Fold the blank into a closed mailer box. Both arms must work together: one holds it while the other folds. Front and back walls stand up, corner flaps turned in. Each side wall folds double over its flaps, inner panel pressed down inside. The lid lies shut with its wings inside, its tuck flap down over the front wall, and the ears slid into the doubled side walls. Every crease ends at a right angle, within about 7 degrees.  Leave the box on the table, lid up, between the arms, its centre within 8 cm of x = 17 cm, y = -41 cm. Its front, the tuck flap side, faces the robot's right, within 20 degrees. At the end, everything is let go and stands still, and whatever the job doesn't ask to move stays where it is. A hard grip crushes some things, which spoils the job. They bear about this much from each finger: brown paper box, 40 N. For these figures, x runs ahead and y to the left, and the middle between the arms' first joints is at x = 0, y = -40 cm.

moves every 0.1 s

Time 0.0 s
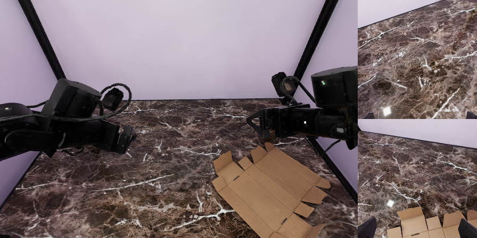C540 R555582348461553575591514538092 L458592346529566569591503459092

L514507502497503499495
L527514503494506497495
L539519505492509496494
L548516506492511493492
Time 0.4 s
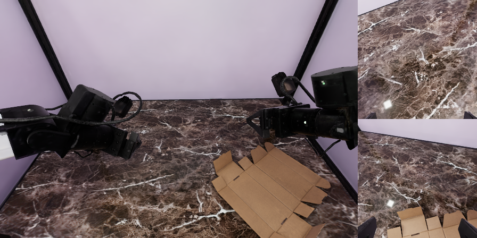C540 R555582348461553575591514538092 L462601346529573562589503455085

L554506507494512490492
L557499509495511487494
L558498509495511487492
L558500509494511487492
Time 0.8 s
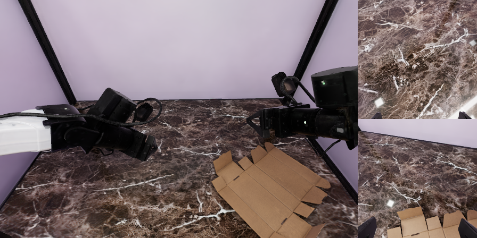C540 R555582348461553575591514538092 L475608348537577551584495446074

L557502508493511488494
L557502507493512488492
L557502506493512488492
L558502506493512487494
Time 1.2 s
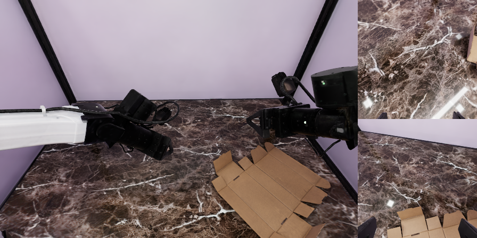C540 R555582348461553575591514538092 L488615350545580539578485440064

L558503505493512488492
L558503505492512488492
L557504505492512488494
L557504504492513488492
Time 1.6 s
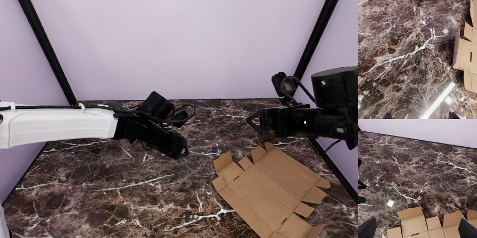C540 R555582348461553575591514538092 L502621352553580527572474435055

L556505503492513489492
L553504502492513489494
L542499499494510491500
L534498496494510492492
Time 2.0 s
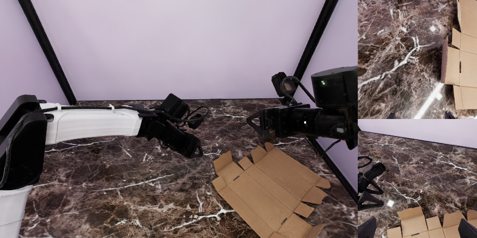C540 R555582348461553575591514538092 L514627354560578516564465432047

L529496496495509494495
L529496497495509494495
L527498497496508495500
L522500494496507496500
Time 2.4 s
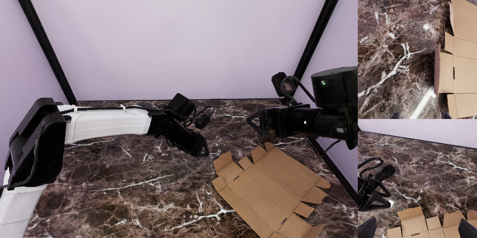C540 R555582348461553575591514538092 L521628355563577510560460431041

L519498494497507496500
L518496494497507496500
L518494496498506495500
L518494496498506495500
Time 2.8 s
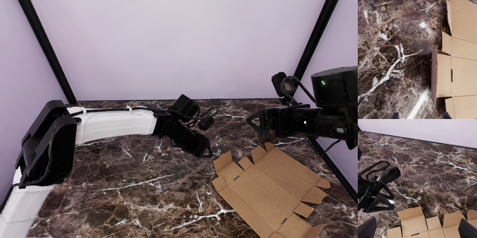C540 R555582348461553575591514538092 L524630355564577506558457431041

L516496495498506496500
L514494495499505496500
L512493495499505497500
L510492495500504497500
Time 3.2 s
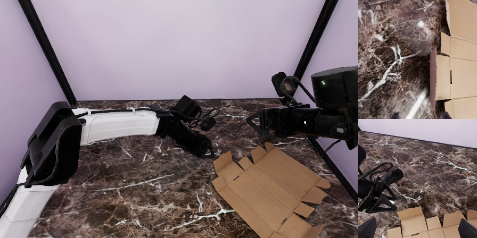C540 R555582348461553575591514538092 L525631355565576504557456430041

L510491496500504497500
L509492495500504497500
L509492496500504497500
L508493496500504497500
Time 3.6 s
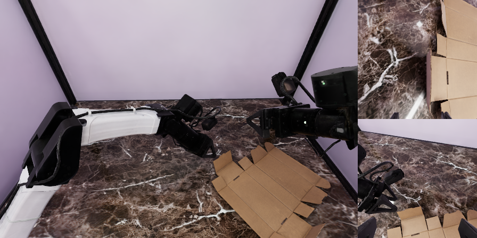C540 R555582348461553575591514538092 L527629354566575503555455429041

L505496497500503498500
L502499498
hold
hold
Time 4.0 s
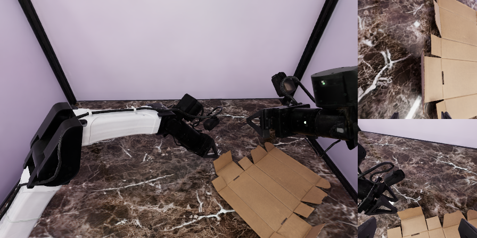C540 R555582348461553575591514538092 L528629353567574501552454428041

hold
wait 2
L513506501501500500495
L526513501501500501495
L527514501501500501495
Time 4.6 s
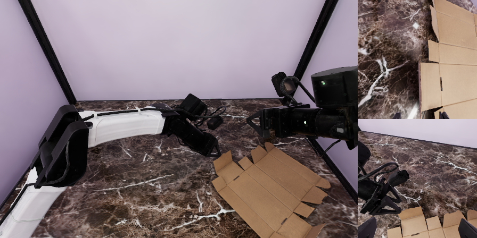C540 R555582348461553575591514538092 L533629354568573501550454427037

L524522499500499502494
L516525500499497503495
L512519506500496502492
L509515507500495502492
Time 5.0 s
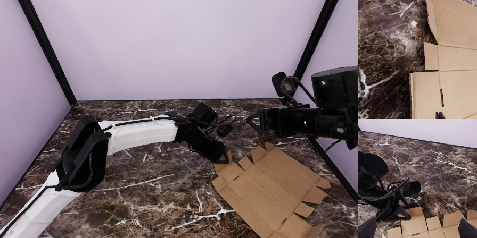C540 R555582348461553575591514538092 L540637352567574499549454426028

L504509506500495502492
L501503506501495502492
L499500505501496501492
L498499505501496501494
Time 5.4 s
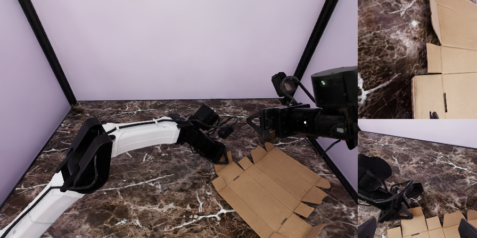C540 R555582348461553575591514538092 L541638352567574499549454426017

L498500505501496501500
L498500505501496501500
L498500504501497501500
L499499503
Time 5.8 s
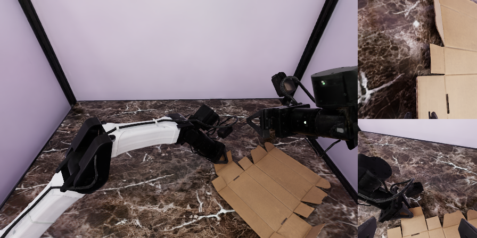C540 R555582348461553575591514538092 L540638353566575501552455427016

L499499502500499500495
L500499501500499500495
L500499500500500500494
hold
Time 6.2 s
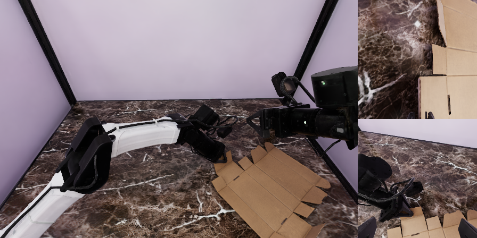C540 R555582348461553575591514538092 L540638354566575502553455428008

hold
hold
hold
hold
L500499500500500500495
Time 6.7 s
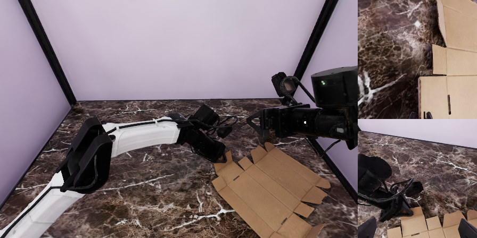C540 R555582348461553575591514538092 L540638354566575502553455428004

L500499500500500500495
hold
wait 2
L490498497500497500506
L481498495500494500500
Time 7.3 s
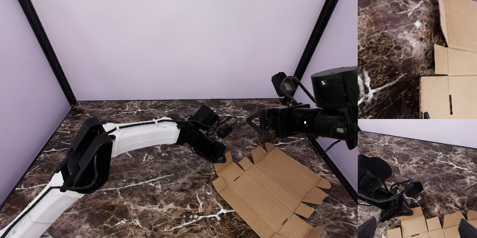C540 R555582348461553575591514538092 L539640353566575502553455428001

L467497491500490500500
L460490491501487499500
L460490494502486498500
L461489497503485497500
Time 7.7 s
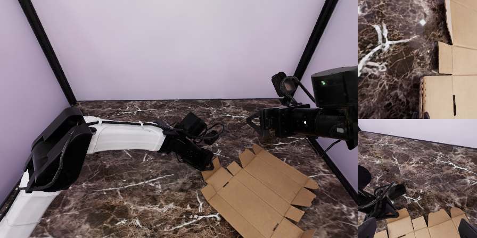C540 R555582348461553575591514538092 L527640347563577506561456434001

L462489498503484496500
L464489500503484496500
L461488500503483496500
L460488501504482496500
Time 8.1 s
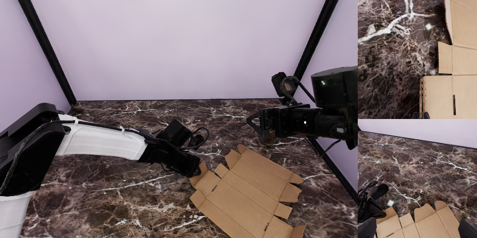C540 R555582348461553575591514538092 L515640342561578514569456442001

L462489502504483496500
L462488501504482496500
L461489500504481496500
L463491499504483497500
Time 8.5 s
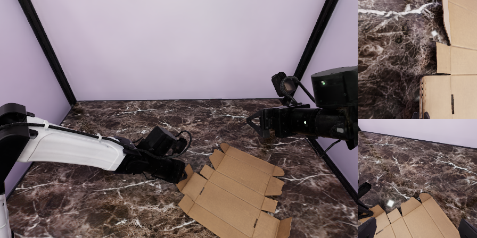C540 R555582348461553575591514538092 L503639338559578523576457451001

L462490497504482497500
L462490497504482497500
L465493496503483497500
L463494494503482497500
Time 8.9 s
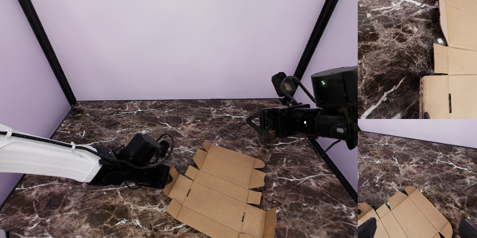C540 R555582348461553575591514538092 L491638335555577532582457462001

L462494492503482497500
L465496492503484498500
L464495490503483498500
L464496489503482498500
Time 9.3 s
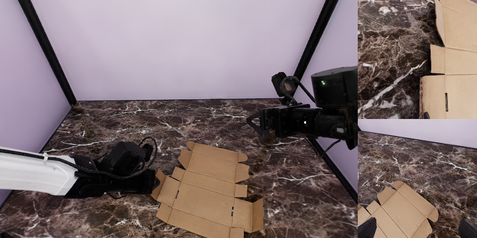C540 R555582348461553575591514538092 L481636330551576540586456473001

L466500490503484499500
L463500488502482500500
L461501488502481500500
L464503489501483501500
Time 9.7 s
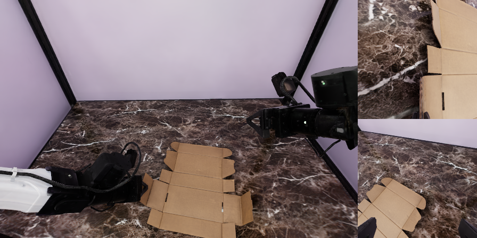C540 R555582348461553575591514538092 L472635325547574548588454484001

R491511495496502501495 L466505491501485502500
R482522489491503503495 L470506493501486503500
R480525488490504503492 L473509494500488504500
R479533486487506503492 L478510496500491504500
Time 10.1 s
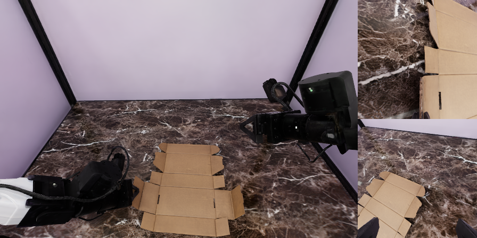C540 R549586345458557571591519538085 L467634323543574552588453492001

R482534487487509503492 L483509499500493504500
R485530489488509502492 L486510500501495504500
R484533488487509502492 L487509500501496504518
R483533488487510503492 L488509500501497504518
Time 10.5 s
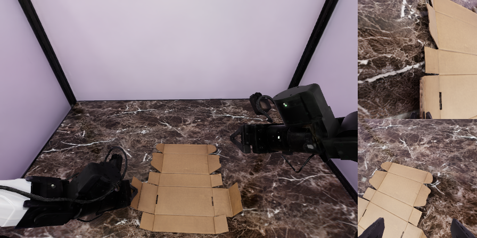C540 R542595340460565565591526531074 L465634323541574553589454495011

R485530488489509503492 L489508500501497503513
R483532487488509503492 L488500495500498503500
R482532487488510504492 L488490490
R483527490489509503492 L490485489
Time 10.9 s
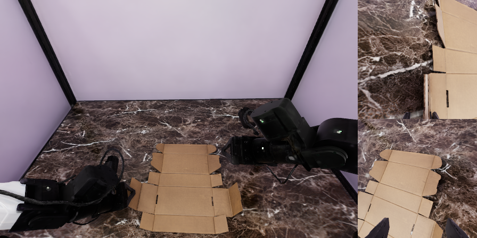C540 R536605335461572557592531523063 L462633321539574555589455496018

R480529489489509504492 L489484487
R479528489489510504492 L487486485
R480523490491509505492 L488490486499499503500
R478525489490508505492 L499492483494501505510
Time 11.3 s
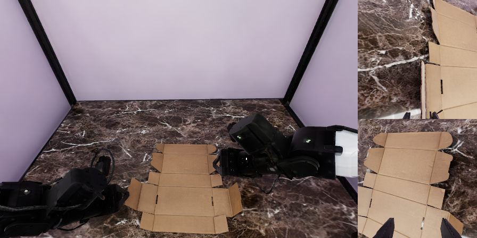C540 R530614331463578550593535513052 L459629317540574555589455495019

R479522491491508506492 L509495482491502507510
R478521490491507505492 L515496481488503509507
R483514492493505505492 L513496486491503506500
R484510493494505505492 L509498486491502505507
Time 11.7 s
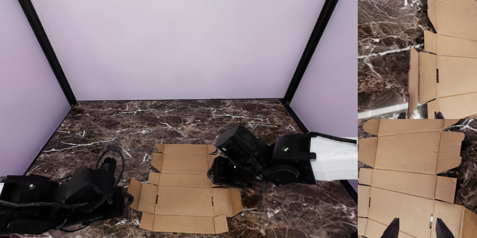C540 R525622328464582544592538505041 L462627313536580549592461496029

R485506496495505505492 L508500486491503505507
R485508495495504504492 L512498485490504504500
R485507495496503504492 L513497487491504503500
R485503496497502504492 L511497488492503502500
